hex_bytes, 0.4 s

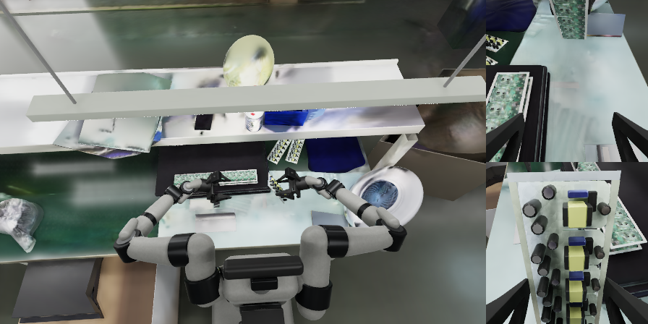R 150 1148 531, -87 48 4, 9 8 99, 63. L -69 1148 525, 90 43 5, 5 0 -100, 79. Camera 1323, 0 87 50, 100 0 0

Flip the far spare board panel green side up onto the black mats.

97972E9BD898A7975659D8348A98387F0A838141D7
